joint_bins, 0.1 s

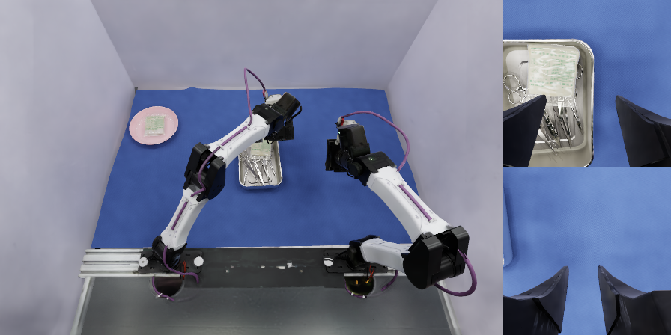R joints 18 67 54 -36 11 13, 294 -235 152, 66 2 -75, 2 -100 -1, 38. L joints -43 135 128 -54 -19 -42, 429 -44 107, 56 -7 -83, 4 -99 11, 85. Camera -176 54 952, 49 -2 -87, 0 -100 2

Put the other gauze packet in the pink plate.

128 128 128 128 128 128 112 130 129 128 125 128 132 255
